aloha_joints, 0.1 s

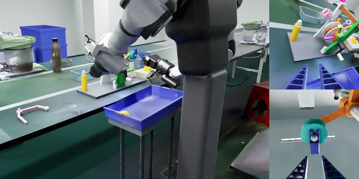R joints -6 -18 46 -82 123 60 -134, 425 -116 186, 96 4 27, -5 100 0, 28. L joints 48 70 6 -124 4 -18 16, 295 289 177, 78 -50 -36, -32 -83 46, 24. Camera -569 1004 473, 64 -69 -33, -73 -68 1
[0.837, 1.230, 0.098, -2.172, 0.075, -0.308, 0.287, 0.24, -0.109, -0.321, 0.799, -1.430, 2.151, 1.048, -2.343, 0.27]

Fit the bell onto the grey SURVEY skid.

[0.773, 1.225, 0.033, -2.240, 0.191, -0.099, 0.098, 0.24, -0.109, -0.321, 0.799, -1.430, 2.151, 1.048, -2.343, 0.27]
